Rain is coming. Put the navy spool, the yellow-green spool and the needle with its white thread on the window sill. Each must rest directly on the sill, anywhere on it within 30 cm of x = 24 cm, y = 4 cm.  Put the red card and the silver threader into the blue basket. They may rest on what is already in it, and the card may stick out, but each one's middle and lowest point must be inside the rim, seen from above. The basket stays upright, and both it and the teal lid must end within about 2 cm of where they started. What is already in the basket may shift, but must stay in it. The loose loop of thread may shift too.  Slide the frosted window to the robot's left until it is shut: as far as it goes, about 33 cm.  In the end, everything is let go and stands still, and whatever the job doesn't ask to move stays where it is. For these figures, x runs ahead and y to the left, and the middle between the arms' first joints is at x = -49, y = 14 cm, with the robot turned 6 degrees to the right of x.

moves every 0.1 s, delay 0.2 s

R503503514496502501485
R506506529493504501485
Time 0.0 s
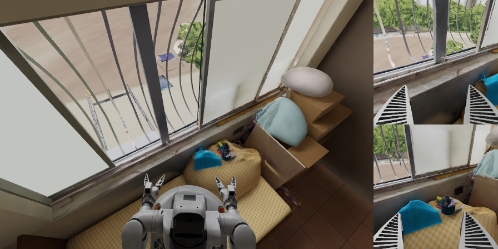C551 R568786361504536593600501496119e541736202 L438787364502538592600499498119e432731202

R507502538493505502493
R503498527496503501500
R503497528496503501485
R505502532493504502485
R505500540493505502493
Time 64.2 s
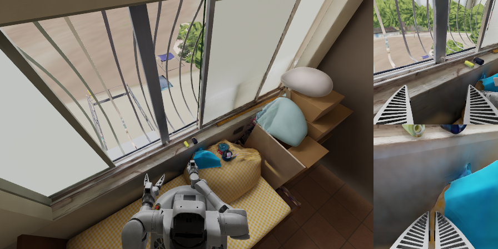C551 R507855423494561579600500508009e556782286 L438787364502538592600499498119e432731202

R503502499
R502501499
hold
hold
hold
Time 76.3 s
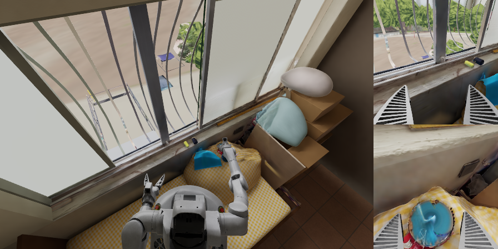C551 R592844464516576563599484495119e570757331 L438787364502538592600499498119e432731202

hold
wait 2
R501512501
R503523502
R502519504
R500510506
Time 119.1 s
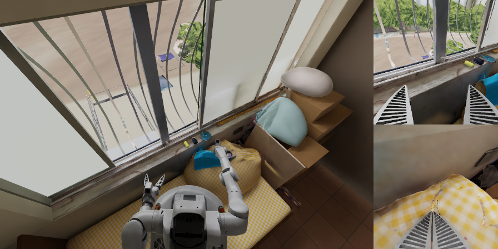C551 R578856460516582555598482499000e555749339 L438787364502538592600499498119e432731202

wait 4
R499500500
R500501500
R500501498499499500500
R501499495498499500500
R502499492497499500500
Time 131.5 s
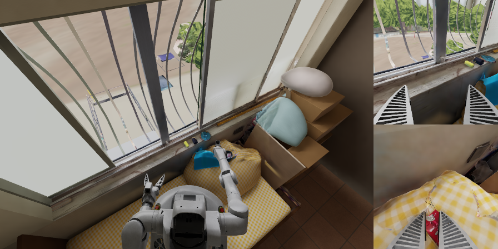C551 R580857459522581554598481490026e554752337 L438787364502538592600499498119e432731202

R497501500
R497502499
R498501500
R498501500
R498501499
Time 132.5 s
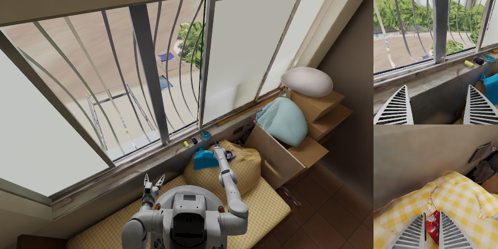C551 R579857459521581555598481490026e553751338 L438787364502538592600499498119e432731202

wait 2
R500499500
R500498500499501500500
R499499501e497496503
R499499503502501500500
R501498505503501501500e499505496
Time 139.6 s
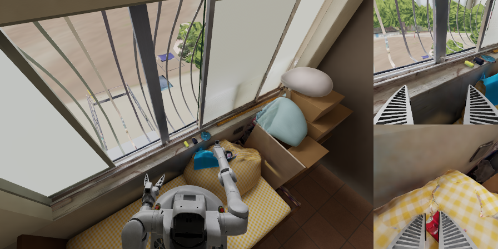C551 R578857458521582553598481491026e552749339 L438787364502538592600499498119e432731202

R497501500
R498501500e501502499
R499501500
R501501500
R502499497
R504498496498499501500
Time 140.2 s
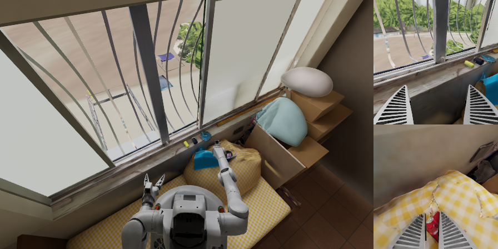C551 R578857459521582553598480492025e553749339 L438787364502538592600499498119e432731202

R506500494497499501500
R508499495
R508498496498499499500
R508500495497499499500e499494504
R506499497e498494504
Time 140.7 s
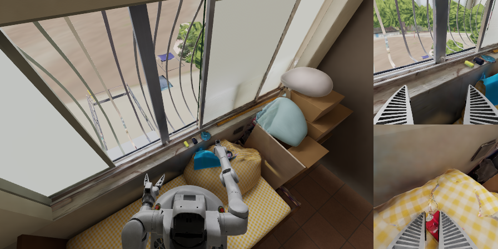C551 R579856457518584551598482494026e556750338 L438787364502538592600499498119e432731202

R503498499
R502497499
R503494500
R503494499
R504495498
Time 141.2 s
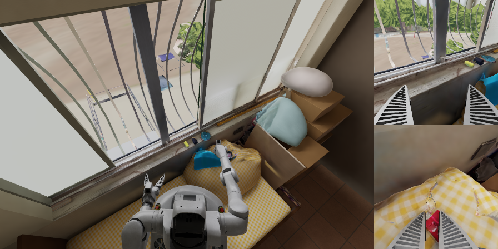C551 R580855457518585550598482495026e556749339 L438787364502538592600499498119e432731202

R503498498
R504500498
R503501498
R503500498
R503500499
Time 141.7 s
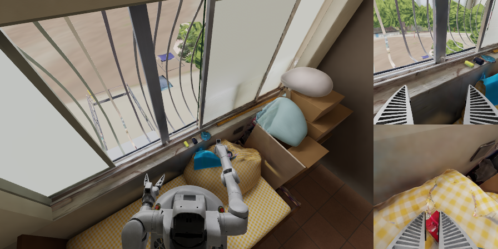C551 R580854457518585550598482496026e557750338 L438787364502538592600499498119e432731202

R503500499
R502500500
R501498501
R501498501
hold
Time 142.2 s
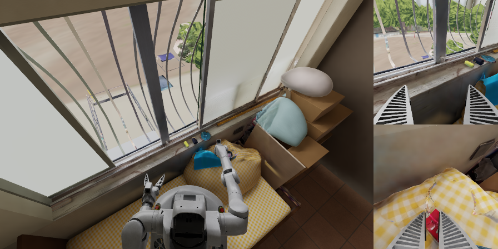C551 R581854456519585549598481495026e557751338 L438787364502538592600499498119e432731202

hold
hold
R501499501500493501510
R501497502501485502510
R505497501501482501516
R507498500500482500512
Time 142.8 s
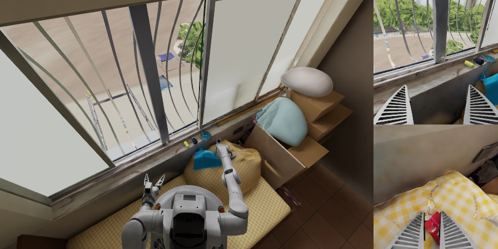C551 R580853457513585551599483502032e560751337 L438787364502538592600499498119e432731202

R505496503501482501517
R505490508502482501512
R506492507502489500507
R504493507502497500500
R499496504
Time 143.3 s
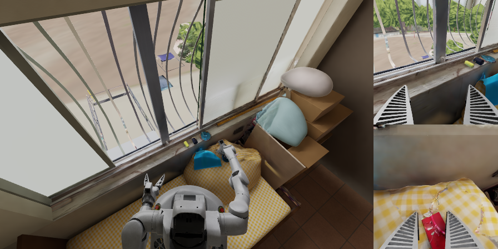C551 R581853457495585552594486531056e572753334 L438787364502538592600499498119e432731202

R498497503
R498498502
R498498502
R499499502
hold
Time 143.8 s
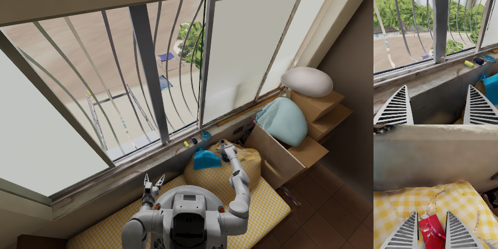C551 R581851458495584553594486532057e573753334 L438787364502538592600499498119e432731202

hold
R498499501
hold
hold
hold
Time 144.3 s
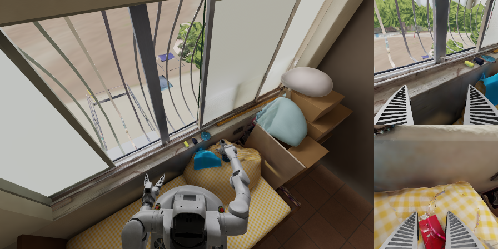C551 R582851458495584553593485532057e573753334 L438787364502538592600499498119e432731202

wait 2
R501505498
R501508496
R501510495499499499500
R501510495
R501507497
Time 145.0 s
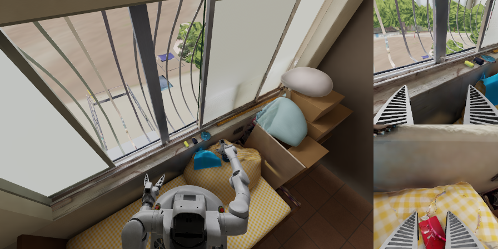C551 R581852458494584554593485533057e572753334 L438787364502538592600499498119e432731202

R501504499
R501505498
R501505497
R501505497
R501506497
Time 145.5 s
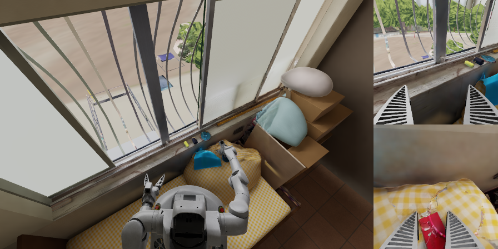C551 R581855457495584553593485533057e571753334 L438787364502538592600499498119e432731202

R501508497
R500505497
R501504496
R502504496
R503505495
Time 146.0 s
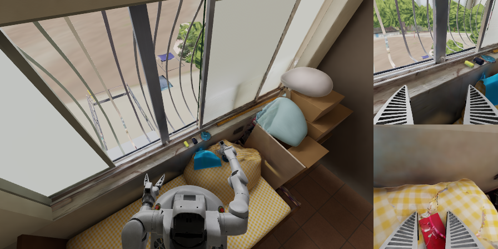C551 R581856457494584554593485534057e570753335 L438787364502538592600499498119e432731202

R501504496
R501504497
R501504496
R501503497
R501503497
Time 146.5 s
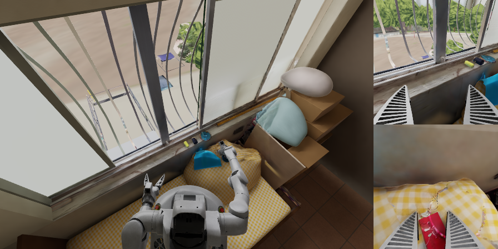C551 R581856457494584554593485534057e570753335 L438787364502538592600499498119e432731202

R502503497
R502503497
R502503497
R502503497
R502502497
R502502497
R501503497
R500503497
R500503497500500500495
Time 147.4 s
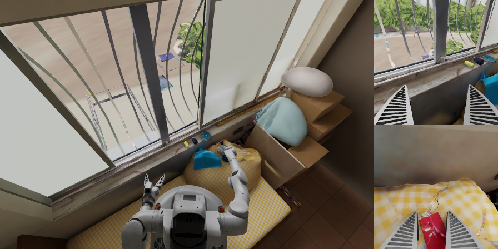C551 R581856457494584554593485534057e571753335 L438787364502538592600499498119e432731202

R499502496500500500495
R499502496499501501495
R498503496
R499503497
R499503497
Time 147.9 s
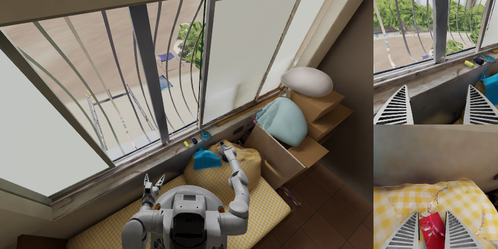C551 R581856457495584554593484534053e571754334 L438787364502538592600499498119e432731202

R498502497
R498502497
R498502497
R498502497
R498502497
R498502497
R498502497
R498502497
R498502497
R498502497
R498502497
R498503497500499499500
R498503496502499498500
R499503497501499499495
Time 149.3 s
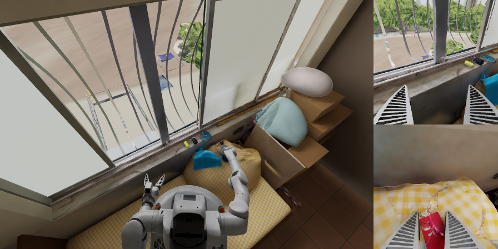C551 R582856457495584554593484533052e571754334 L438787364502538592600499498119e432731202

R500503497500500500495
R502502497499501500494
R502502497499500500494
R501502497499500501494
R502502498499501500494
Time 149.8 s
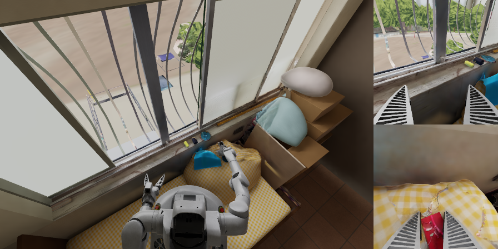C551 R581856457496583556592481534045e572756332 L438787364502538592600499498119e432731202

R502502498499501500494
R502502498499501500494
R503498498500500500495
R503495499500500500507
R502489502500501500494
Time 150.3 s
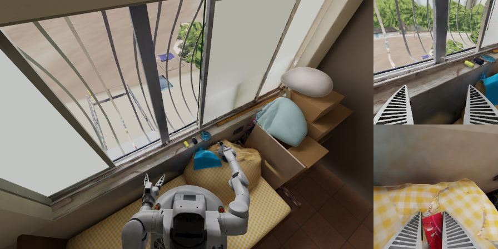C551 R581856457496583555592482534040e572755332 L438787364502538592600499498119e432731202

R499483505500501500495
R497476509501500500495
R500500500500500500500
R500500500
R497497501
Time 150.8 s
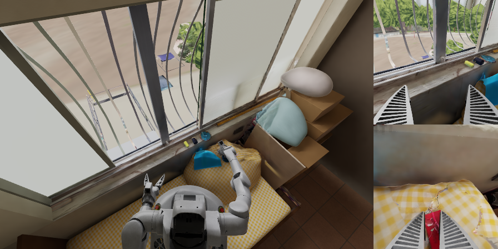C551 R581853456496584554592482534029e575755331 L438787364502538592600499498119e432731202

R497494504
R500497503
R500497503
R498496504
R498496504
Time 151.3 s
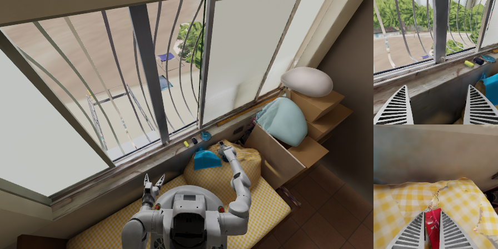C551 R581854455497585553592482534029e575756331 L438787364502538592600499498119e432731202

R498493507501500501513
R499490510501500502513
R498487513501500503521
R498486513501500503515
R497490509501500501508
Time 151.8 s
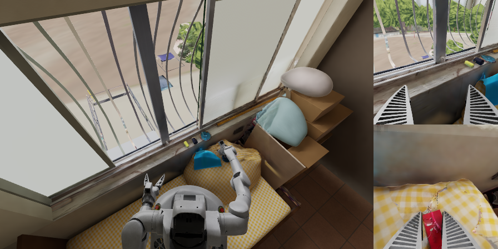C551 R581853456495585553593484534043e574755332 L438787364502538592600499498119e432731202

R498494506
R498497503
R499498502
R500498502
R500498502
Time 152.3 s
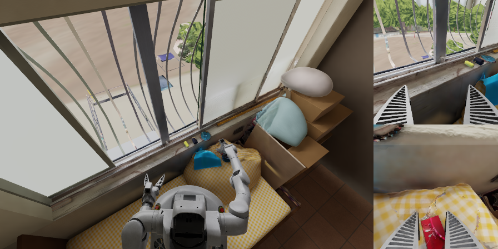C551 R581850459494584554593485533054e573752335 L438787364502538592600499498119e432731202

R500498502
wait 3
R500504499499502500500
R501507498499503500500
R500506499499503500500
R500503500
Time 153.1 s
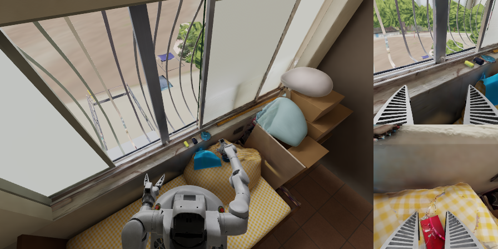C551 R581851459495585553593485532054e572752335 L438787364502538592600499498119e432731202

R500501501500502501500
R501503501500503500500
R500504500500503500500
R498503500500503501500
R500502500
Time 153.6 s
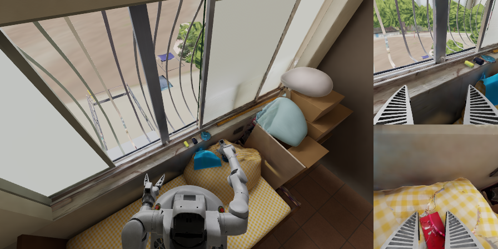C551 R582854458498585552594484529054e569751336 L438787364502538592600499498119e432731202

hold
hold
R499499501
R499499501
hold
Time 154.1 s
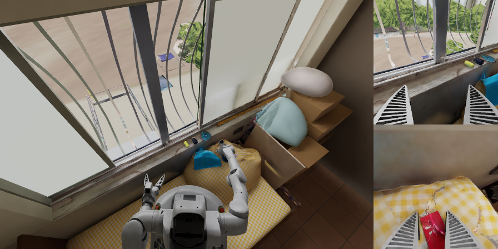C551 R582855457499585552595485527054e568751337 L438787364502538592600499498119e432731202

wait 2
R498502500502497500500
R497504500503493501500
R499508496502493501500
R502508495500497499500
R501507495
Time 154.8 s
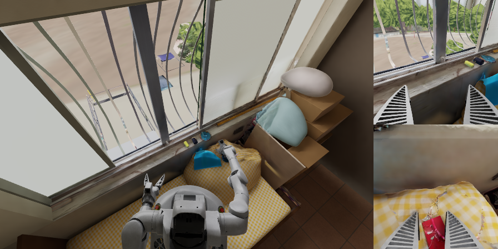C551 R580854459494583555594486531054e570753335 L438787364502538592600499498119e432731202

R500507496
R501507496
R501505497
R501504498
R501504498
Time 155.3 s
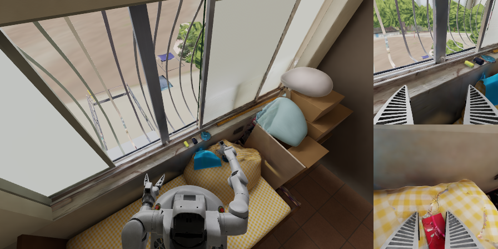C551 R581856458494583555593486532054e570753334 L438787364502538592600499498119e432731202

R500504498
R500503497
R500503497
R501504496
R502505496
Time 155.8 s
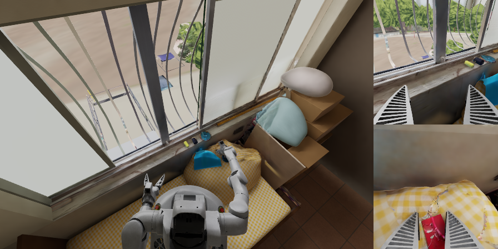C551 R580856459494583555593485532054e570753335 L438787364502538592600499498119e432731202

R500503497
R500502497
R500502497
R502503497
R501502498
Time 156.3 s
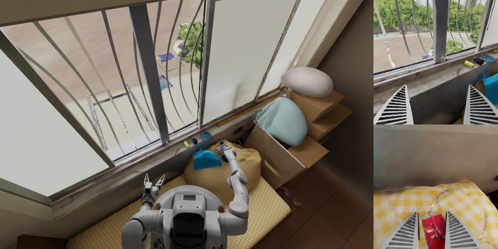C551 R580856458494583555593485533054e570753335 L438787364502538592600499498119e432731202

R501502498
R501501499
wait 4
R500501499500500500495
R499501499500500500495
R498502498500500500494
R497502497
R497502497
R498502498
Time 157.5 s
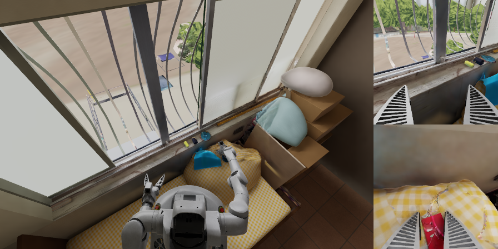C551 R581857458495583555593484533048e570754334 L438787364502538592600499498119e432731202

R498502498
R498501499
R498501499
R498501499
R498501498
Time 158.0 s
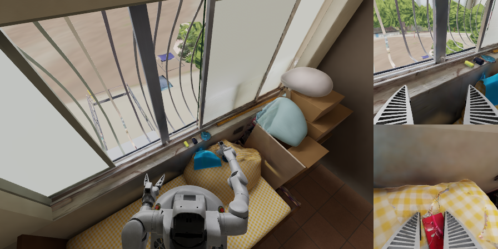C551 R580857458495583555593484533047e570754334 L438787364502538592600499498119e432731202

R498501498
R498501498
R498501499
R498501499
R498501499
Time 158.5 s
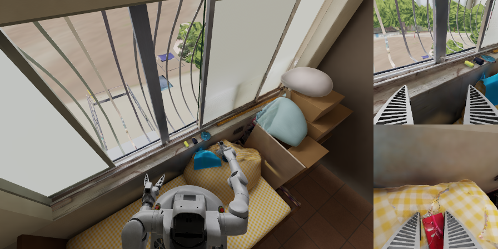C551 R580857458495583555593484533047e570754334 L438787364502538592600499498119e432731202

R498501499
R498501498
R498501498
R498501498
R497502498
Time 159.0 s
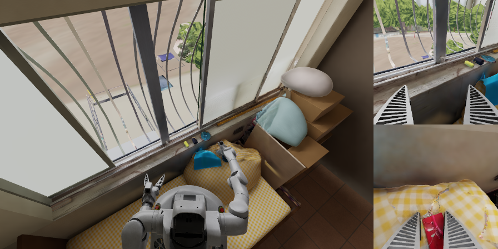C551 R580857458495583555593484533047e570754334 L438787364502538592600499498119e432731202

R497502498499500501495
R497502498499500501495
R497502498499500501494
R496502497499500502494
R495502497499500502495
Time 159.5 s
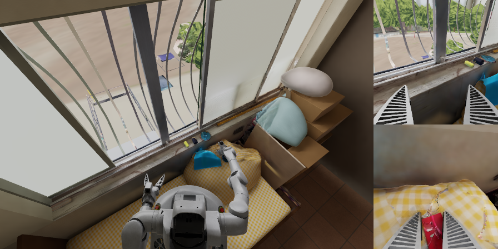C551 R581857458495583555593483533043e570754334 L438787364502538592600499498119e432731202

R495502497499500501494
R495502497499500501507
R495502497
R496502497
R496502498
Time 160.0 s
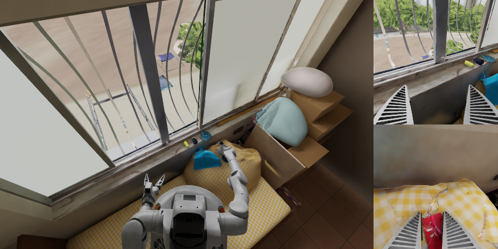C551 R581857458495583555593484533041e570754334 L438787364502538592600499498119e432731202

R497502498
R497502498
R497502498
R497501498
R497501498
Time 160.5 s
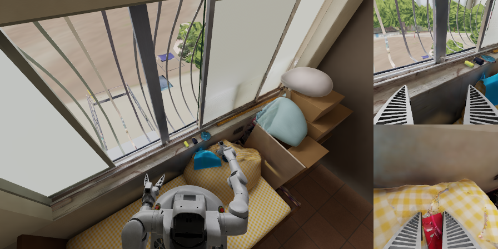C551 R581857458495583555593484533041e570754334 L438787364502538592600499498119e432731202

R497501498
R496502498
R496502498
R497501498
R497501498
R497501498
R496502498
R496502498
R497500498
R498499499
R499499500
R499498501
R499495503
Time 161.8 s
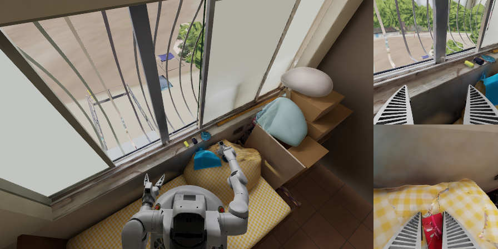C551 R580857458495584555593484533041e570754334 L438787364502538592600499498119e432731202

R498492505
R497486507
R495480509
R495474511
R496471512
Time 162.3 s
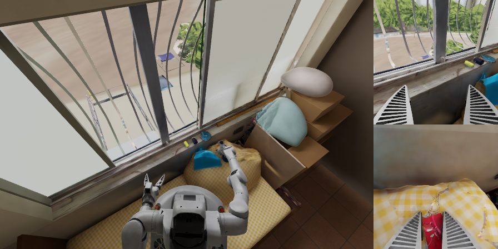C551 R580855458495584553593485533041e569752335 L438787364502538592600499498119e432731202

R497479511
R498488508
R499493506
R498493505
R498493506
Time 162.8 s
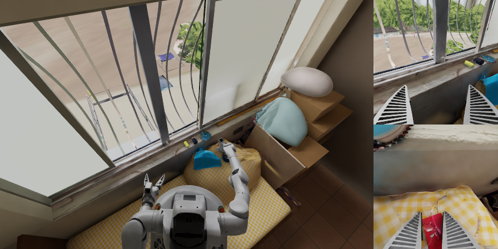C551 R579849460495584553593485533041e572751336 L438787364502538592600499498119e432731202

R498493505
R498495504
R499496503
hold
hold
hold
